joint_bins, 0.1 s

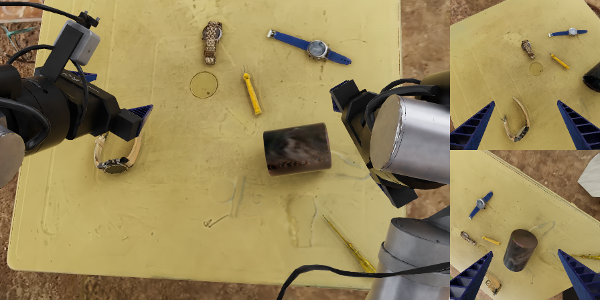R joints -28 -3 -4 -97 -20 100 -41, 401 -116 129, 23 27 -93, -59 -73 -36, 103. L joints 5 8 0 -135 10 87 93, 344 226 170, 57 -7 -82, -14 -99 -1, 103. Camera 208 -144 855, 15 26 -95, 38 -90 -19

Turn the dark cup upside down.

121 131 118 145 123 130 137 255 128 128 128 128 128 128 128 255
